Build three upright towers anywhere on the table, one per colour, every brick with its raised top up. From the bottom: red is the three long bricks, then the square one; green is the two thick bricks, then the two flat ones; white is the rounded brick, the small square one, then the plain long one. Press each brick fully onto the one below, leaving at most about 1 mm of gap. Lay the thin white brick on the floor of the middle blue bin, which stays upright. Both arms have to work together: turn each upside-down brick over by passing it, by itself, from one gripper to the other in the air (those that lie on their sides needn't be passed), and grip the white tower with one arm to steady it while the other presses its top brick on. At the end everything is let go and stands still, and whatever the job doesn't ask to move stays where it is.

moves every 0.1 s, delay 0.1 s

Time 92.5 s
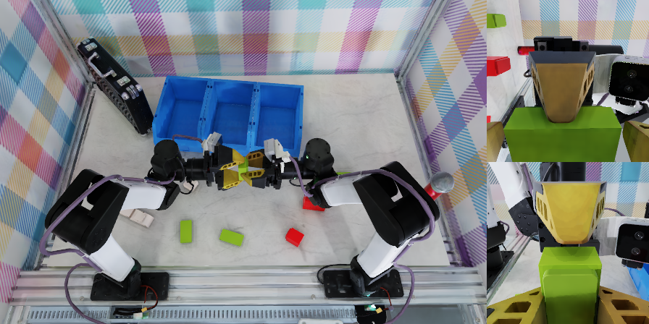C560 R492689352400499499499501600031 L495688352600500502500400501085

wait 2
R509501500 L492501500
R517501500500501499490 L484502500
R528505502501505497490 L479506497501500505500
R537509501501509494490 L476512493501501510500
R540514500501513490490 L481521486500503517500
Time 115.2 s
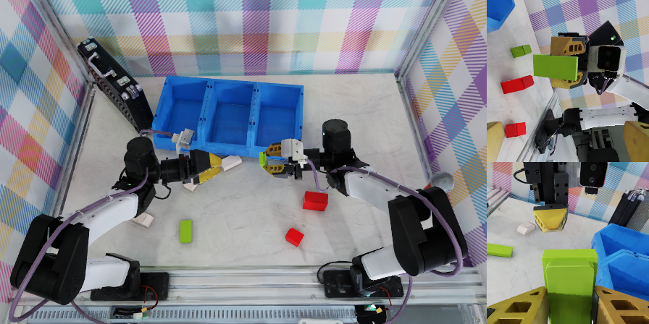C560 R509692359403523509502472596030 L478685352597513520517404477085

R556531492488499465490 L466550492480481522495
R558532490488499464490 L466549491481481522493
R559536487486499463490 L465547491481481522495
R555536483484499465490 L465542491483481522493
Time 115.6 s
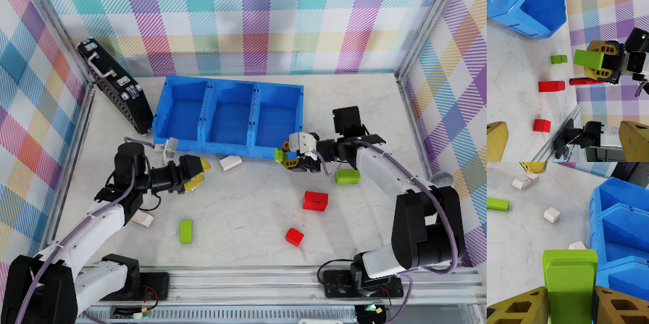C560 R523697366415551514499472596030 L468693351587534536538408495077

R550532480484498468490 L464538492484480522495
R546527483486499470490 L464533493485480522493
R546523487487500472490 L464529494486480521495
R546521490488501472490 L463527494487480521493
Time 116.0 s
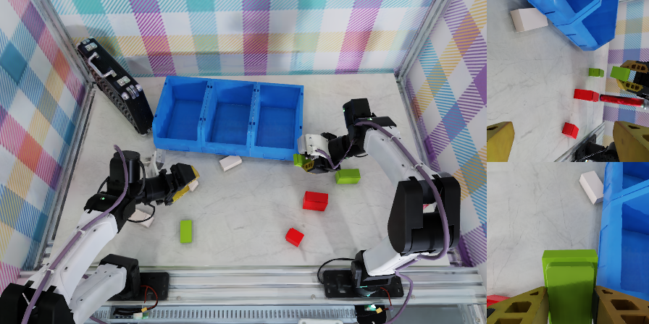C560 R537705366436576512494480598030 L459701349571554546554417514069

R547520492488501473490 L462526494487480521495
R547519492489502473490 L461525494487480521493
R547518492489502473490 L461524494487479521500
R547518492489502472490 L461524493487478520495
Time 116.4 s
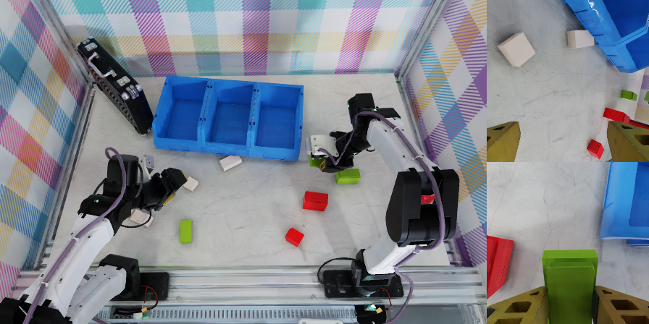C560 R550710369460591511494485599030 L449706348550570551565431532060

R547517493488502472490 L461523492488478520500
R547519492488503474490 L461522492488478520500
R546520491489504476490 L462520492488478520500
R540521489490504481490 L462519492488478520500
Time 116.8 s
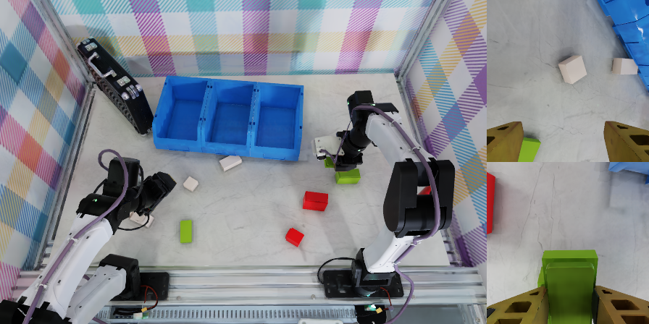C560 R563716371487599508495491599030 L438711347526582551568447551058

R532521489491503486490 L462520492488478520500
R521516489493502492490 L461521490488478521500
R512513488493501496490 L461520490488478521500
R506509486493500499490 L461518490489478521500
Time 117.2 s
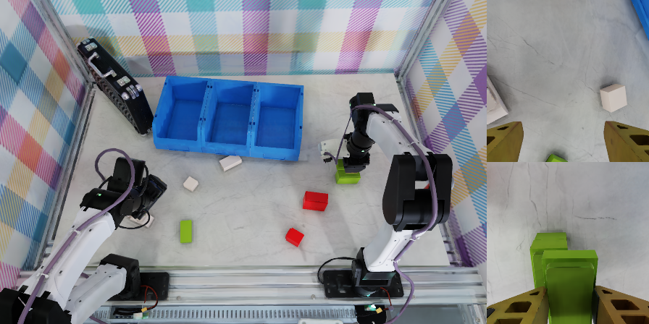C560 R570719372498600507497493600030 L429716346504589546565462566058

R504508485493500500490 L460517490489478521500
R503508485492500501490 L460516489489478522500
R502508484492500501490 L462515489490479521500
R502507485493500501490 L469510490492483517500
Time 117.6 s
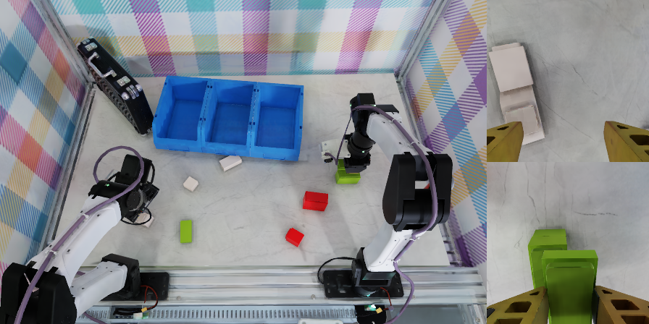C560 R571720372499600507497493600030 L418722345478591534555482582058

R500505486494499501490 L473509491494486515500
R500502489495499500490 L476509490494487514500
R499500492496499500490 L478511490494488513500
R499500495 L480510490495490512500
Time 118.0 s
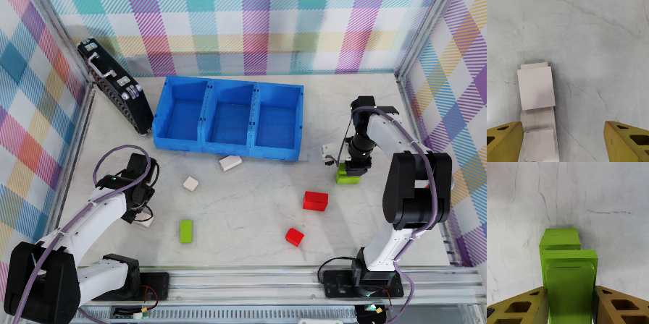C560 R571721370499600503497497600030 L414724345467590529548490587058

R499500497 L483509491496492510500
L485510492497493509500
L486512492496494508500
L487514491496494507500
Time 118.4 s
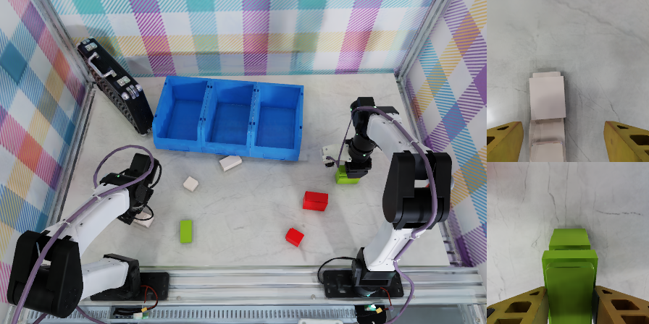C560 R571722368499600501497499600030 L411726344461589525544494589058

L487515490496495507500
L488513489496495506500
L489512488496496506500
L490510488496496506500
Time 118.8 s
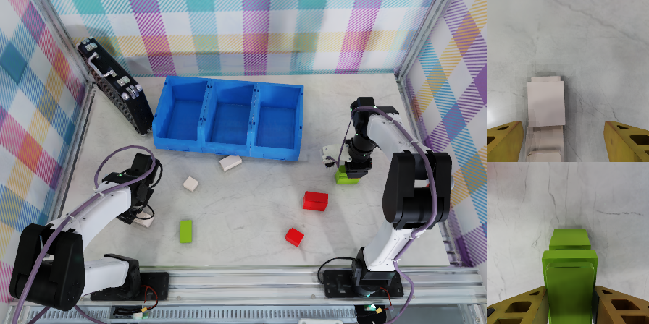C560 R571722368499600501497499600030 L411727345460588524543495590058

L490509487496497506500
L490509486495497506500
L490509486495497506500
L492508489496497505500
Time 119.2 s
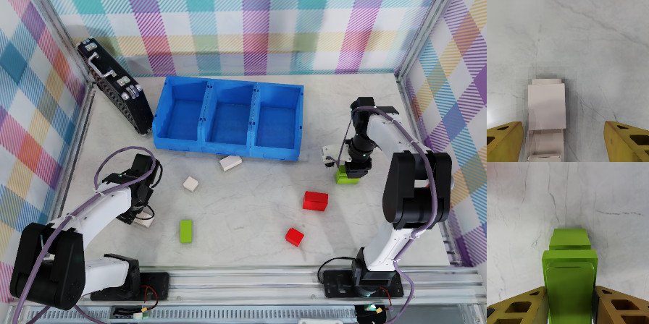C560 R571722368499600501497499600030 L409729344458588523541496591058

L495504493498498503500
L497501496
L499500498
hold
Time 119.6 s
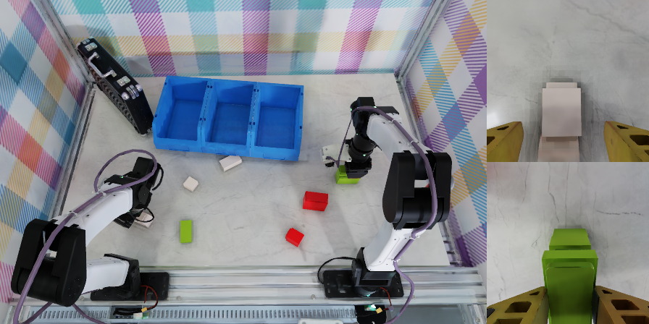C560 R571722368499600501497499600030 L408730343455587521540498592058

hold
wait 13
R502503501 L498506500
R504506501500501500490 L496509501
R505509502 L495512503
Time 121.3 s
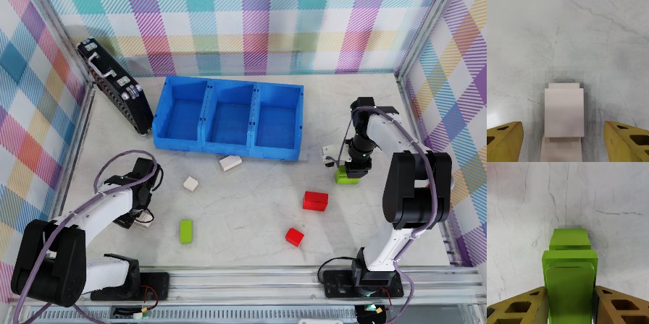C560 R571722368499600501497499600030 L408730342454587520539499592058

R504509501 L497509507
R504509501 L499508510
R502508501 L499509510
R502507500 L498510510
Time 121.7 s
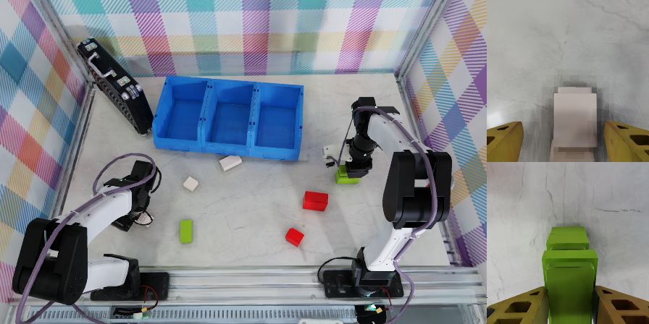C560 R572722369499600501498499600030 L406732341454587519539500592058

R502508500 L497511510
R502507500 L498510511
R502507499 L500507510
R501504499 L501505509
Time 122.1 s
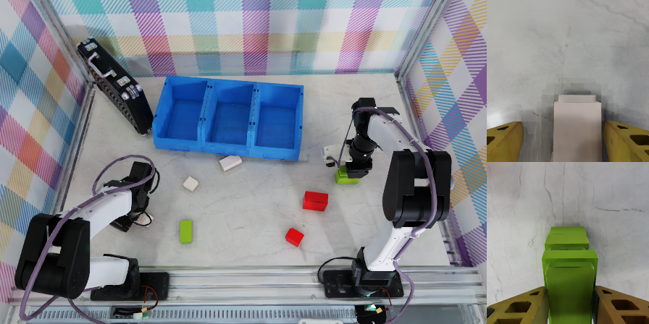C560 R572723369499600500498500600030 L405735341453586519538501592058

L502503509
L502503508
L502503507
L502503507
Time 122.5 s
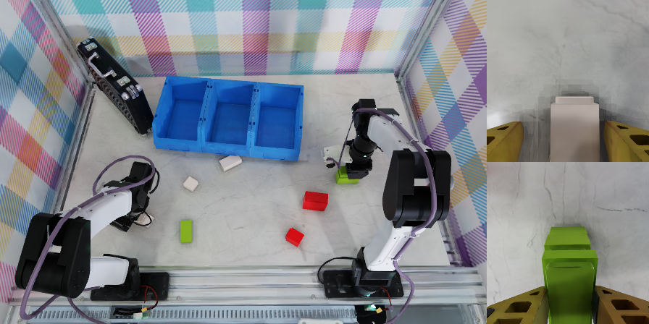C560 R572724369499600501497499600030 L405735342453586519539500592058

L502503506
L501502505
L501501503
hold
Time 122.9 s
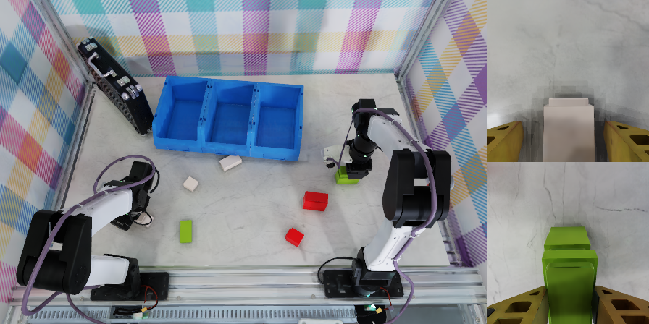C560 R572724369499600501497499600030 L405736343454587520540500592058

hold
hold
hold
R500502499 L500500500499500500460
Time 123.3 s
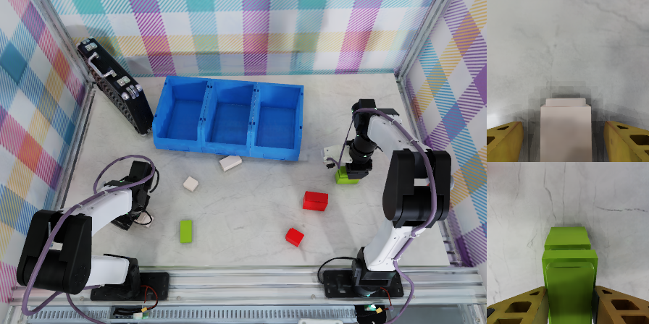C560 R572724369499600501497499600030 L405736343455587520540499592058

R500505499498500500490 L500500500499500500460
R500508497497500500490 L500500500499500500461
R500510496496500500490 L500499501500500500470
R500513494495500500490 L500499501500500500470
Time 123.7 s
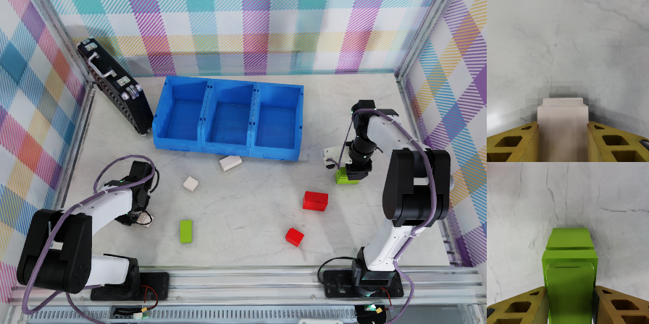C560 R572725368499600500497500600030 L405736343455587520540499592031

R500516491494500500490 L500499502500500500470
R500520489492500500490
R500523486491500500490
R500524483490500500490
R500527481489500500490
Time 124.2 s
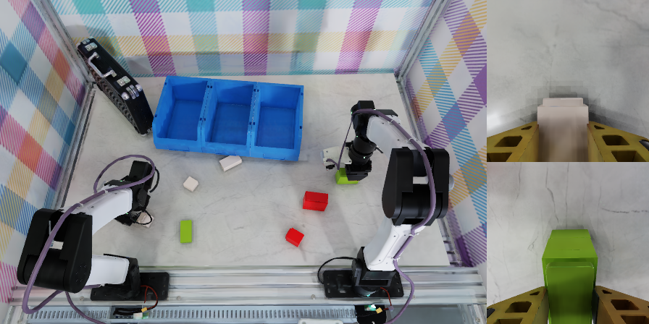C560 R572726368499600499497501600030 L405736343455587520540500592031

R500527481489500500490
R500527481489500500490
R500520487492500500490
R500515490494500500490
R500512492495500500490
R500512492496500500490
R500509494497500500490
R500507495
R500505497499500500490
R500502499
R500500501501500500490
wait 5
R500500501501500500530
R500500501501500500530
R500500501501500500526
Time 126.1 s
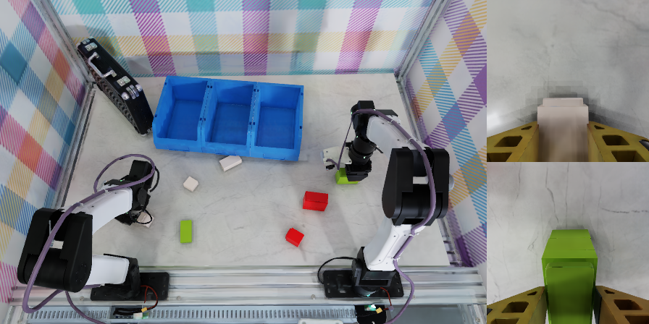C560 R572726368499600499497501600045 L405736343455587520540499592031

R500498502
R500498502
R500498501
hold
R500491501 L497495502
R500485501 L494491506
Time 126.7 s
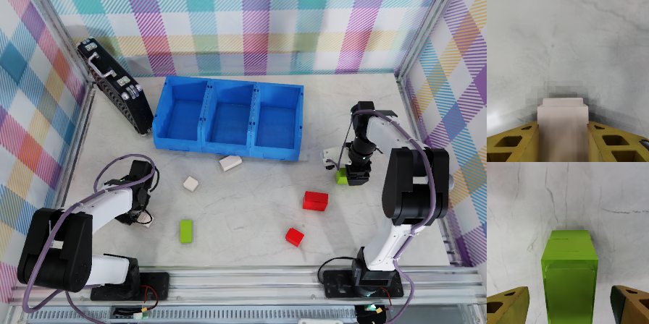C560 R572726368499600499497501600059 L405736344455587520540499592031

R503471498 L496478507
R506457495 L500468506499502500490
R512443486 L511456502499507500490
R517437476 L520449497497511500490
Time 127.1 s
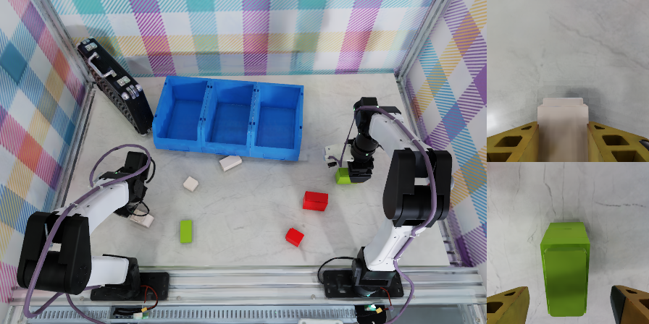C560 R574721369499600501498499600059 L404728348455586523539497592031

R516446472 L525453493495513500490
R512458472496499500500 L527460491494514501490
R508468474495498500500 L526467489493513501490
R504477480495498500500 L527469491494514502490
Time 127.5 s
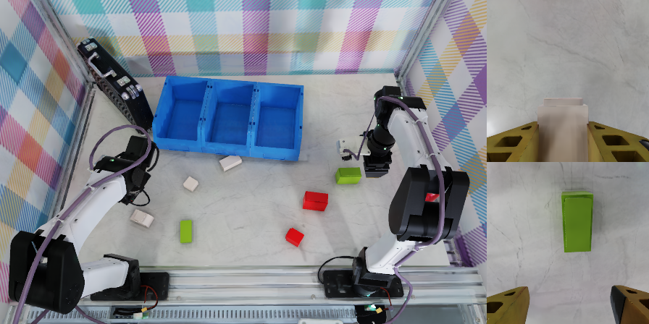C560 R580706364499600502499498600059 L413711351459586530552495585031

R502482486497498500500 L527468496495514501490
R500486490 L527468499496514501490
R500487492 L528471502496515502490
R500487493 L530476505495516502490
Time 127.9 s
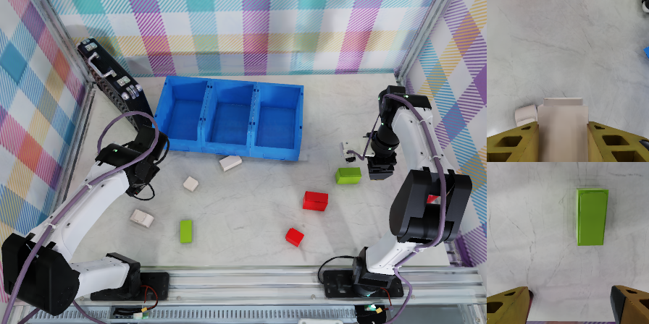C560 R580705362499600500498500600059 L421700353463586536562494578031

R500487494 L531479507494517503490
R500489495 L532481511495517502490
R500493497 L534483514496518502490
R500498498 L535486516496518502490
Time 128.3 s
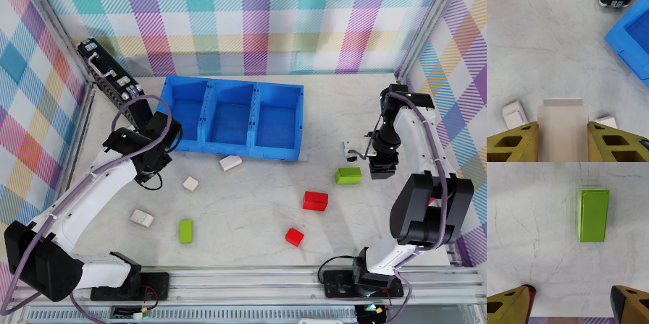C560 R580701360499600500497500600059 L432690359469586541575496566031

L537490519496519502490
L537493522496519501490
L538496524497519501490
L538499527498519501490
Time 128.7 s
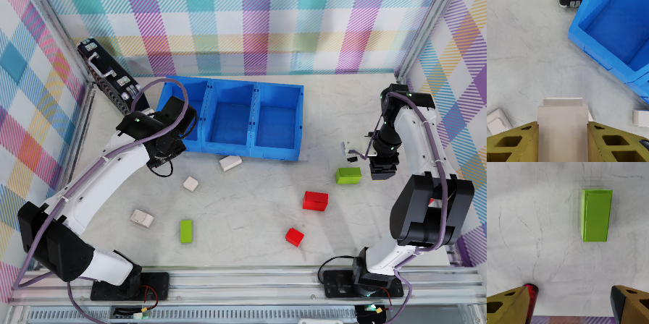C560 R580701360499600500497500600059 L441686365474586544584498554031

L540502530498520500490
L541504532499520500490
L542506536500519498490
L543508538501519498490
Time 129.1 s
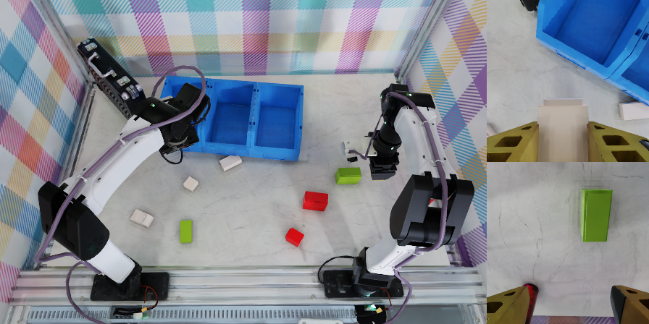C560 R580701360499600500497500600059 L449687374478587544592503540031

L543509539502519497490
L534507528502514497490
L533508529503514497490
L534510532503514496490
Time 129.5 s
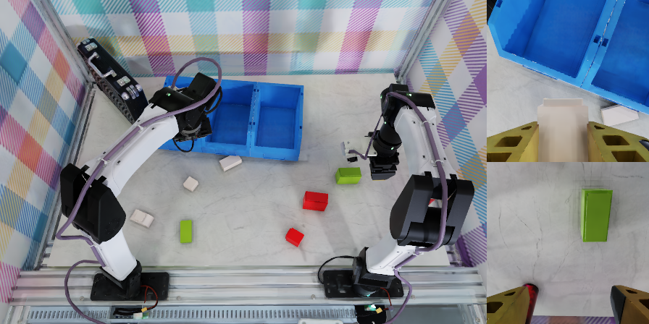C560 R580701360499600500497500600059 L457689383484588545597504526031

L538513540503515496490
L531511531502512496490
L530512531503512496490
L531513533503512496490
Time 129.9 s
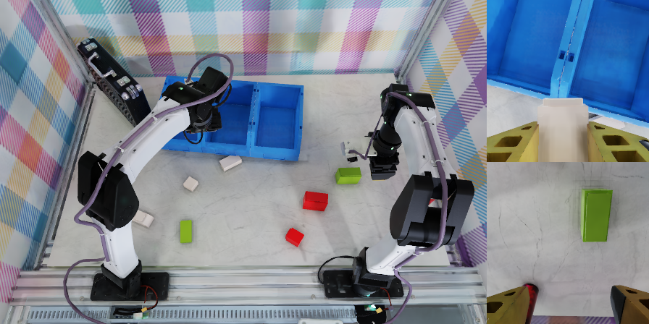C560 R580701360499600500497500600059 L465694392490588546599504513031

L534516541503513496490
L527514533503510496490
L525517532502510497490
L525516534503510496490
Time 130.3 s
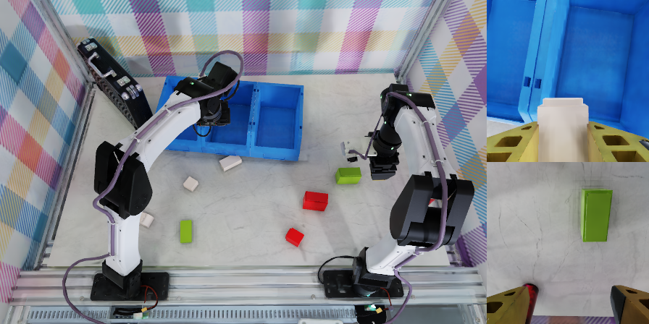C560 R580701360499600500497500600059 L471698400495588547600504504031

L530519542503511496490
L528528540502511496490
L526531537502510496490
L522527529502509496490
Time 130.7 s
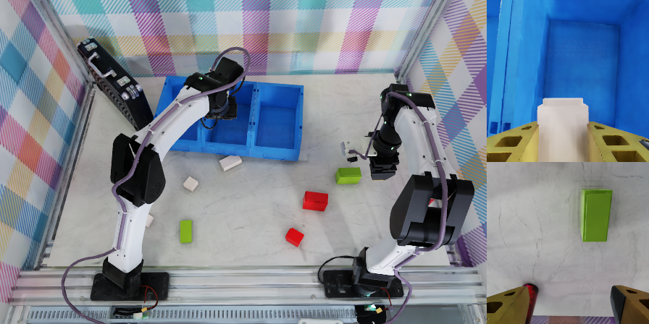C560 R580701360499600500497500600059 L477704410499588547600503496031

L519524524503507496490
L516521520504505496490
L514520518504503496490
L512521516503502496490
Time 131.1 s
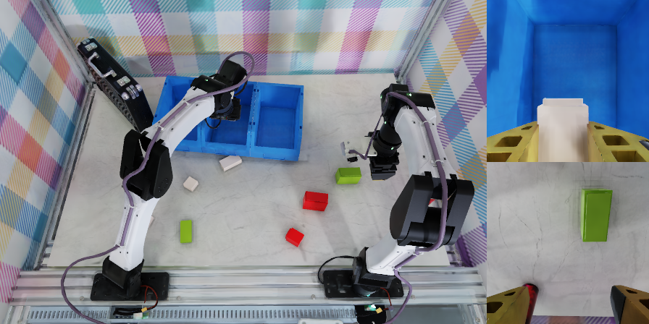C560 R580701360499600500497500600059 L480710414501588547600503491031

L510520513502502496490
L509520511502502496490
L508520510501502496490
L508522508501501497490
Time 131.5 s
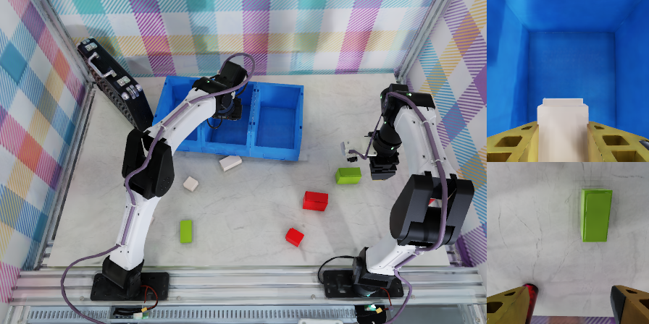C560 R580701360499600500497500600059 L480713417503587549599502490031

L508524507
L508526506
L507526506
L507523505
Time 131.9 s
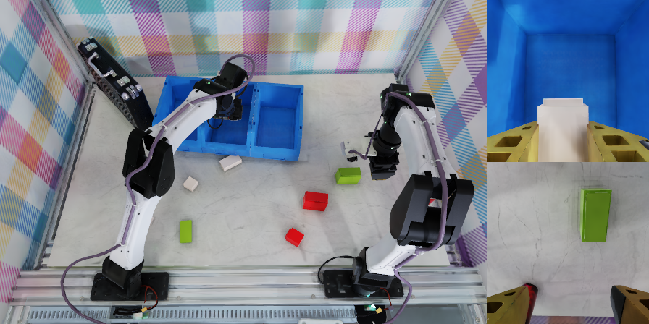C560 R580701360499600500497500600059 L481715418503587549599502490031

L506519505
L506517505
L506517504
L506517504
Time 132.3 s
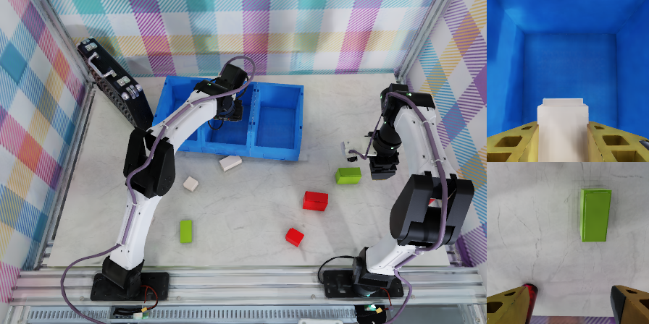C560 R580701360499600500497500600059 L481716418503587549599502490031

L506517504
L505515503
L504509502
L503502502
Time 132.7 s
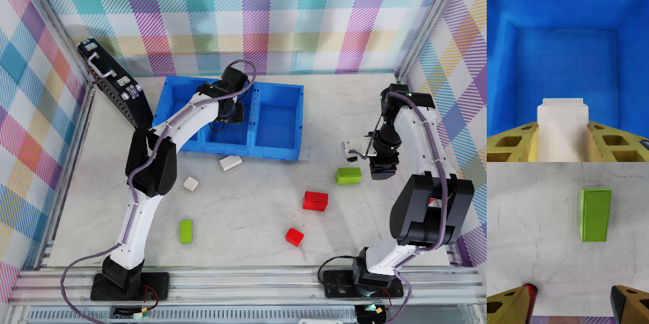C560 R580701360499600500497500600059 L482720419504587549599501490031

L502498502
L501498501
hold
hold
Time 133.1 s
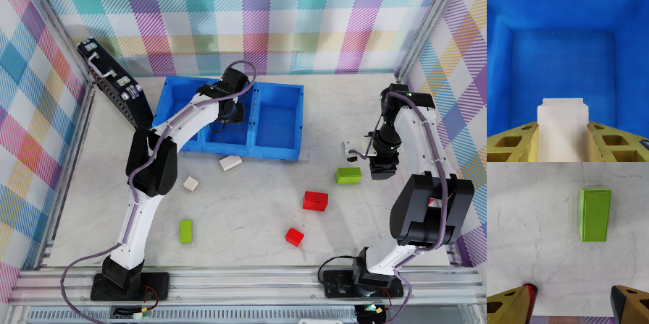C560 R580701360499600500497500600059 L483720419505587549599500489031

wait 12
L499505501
L499511502
L500517504
L500523505499500500490
L501528506
L501529507
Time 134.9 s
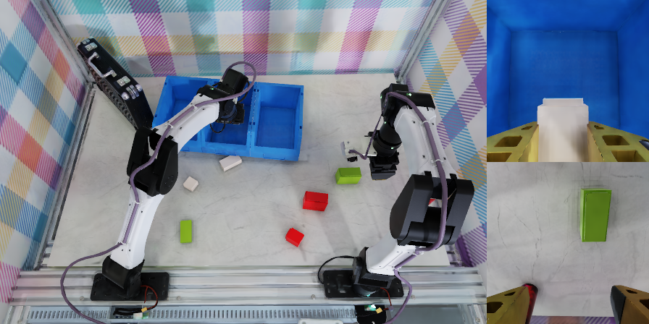C560 R580701360499600500497500600059 L482723420505587549599500490031

L501521506
L502518505
L503516505
L503517506
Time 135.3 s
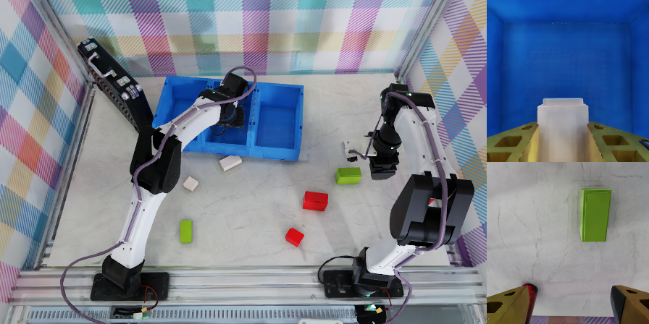C560 R580701360499600500497500600059 L482728421504587548600500490031

L502516504
L502515504
L501514504500501500490
L502515504
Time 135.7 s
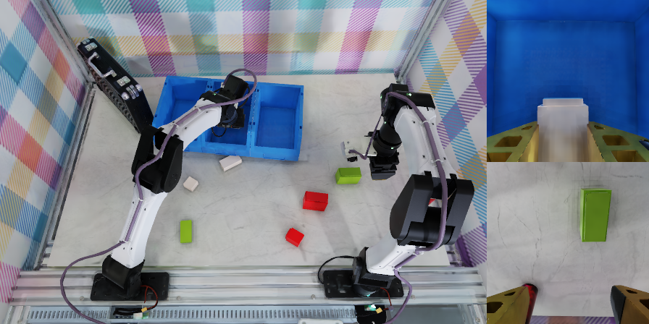C560 R580701360499600500497500600059 L482731422504588548600500490031

L502516505
L502512505
L503507505
L503503505
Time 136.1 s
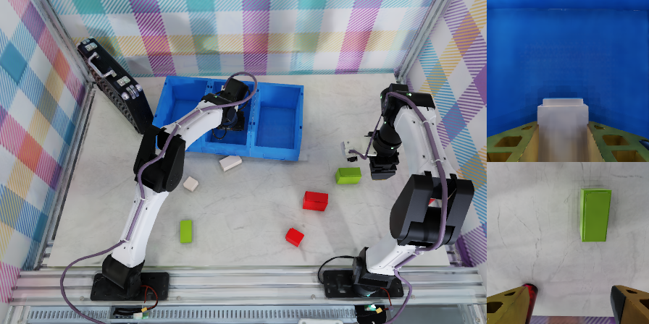C560 R580701360499600500497500600059 L482735422504588547600501490031

L503503505
L503503504
L503503504
L502503503
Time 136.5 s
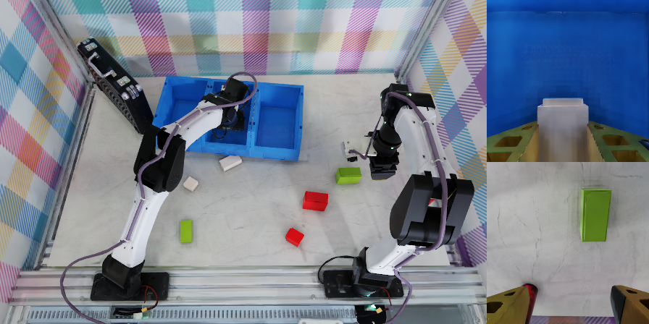C560 R580701360499600500497500600059 L483735422504588548599501490031

L501503502
L500502501
L500502500
L499502499
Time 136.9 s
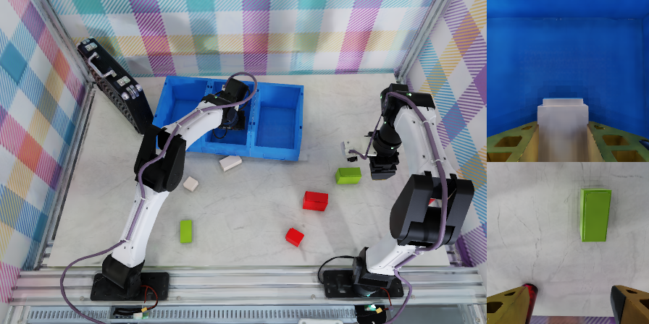C560 R580701360499600500497500600059 L483735423505587549599500489031

hold
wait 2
L500501499499500500514
L500501499499500500510
L499501499499500500509
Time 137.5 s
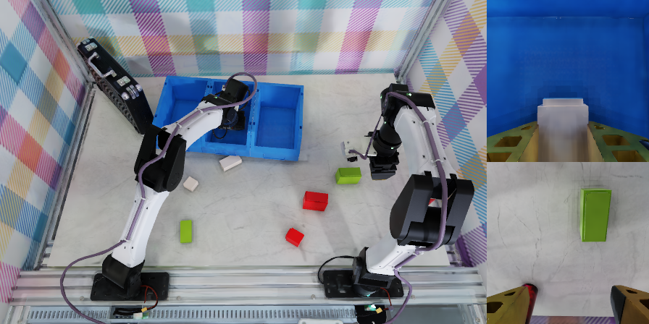C560 R580701360499600500497500600059 L483735423505587548599500489036

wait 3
R495498498502501504500 L500495498
R490496497504502509500 L500491496
R482494495507503515500 L500483494
R475491493510504521500 L499476492
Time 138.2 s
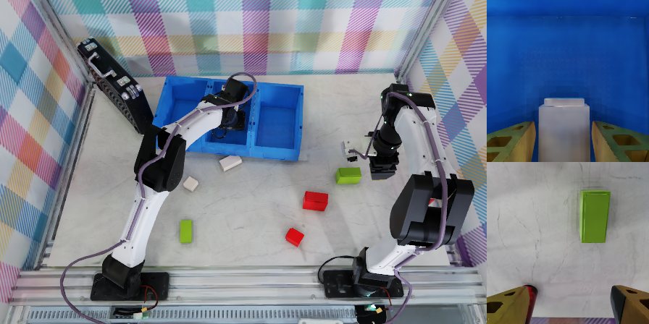C560 R579701360497600501498499600059 L483735423505588548599500489041

R468488490511504524500 L500468491
R465487491512504527500 L500459491
R463487492512504528500 L500448489
R463488493513505529500 L501437489503500498500
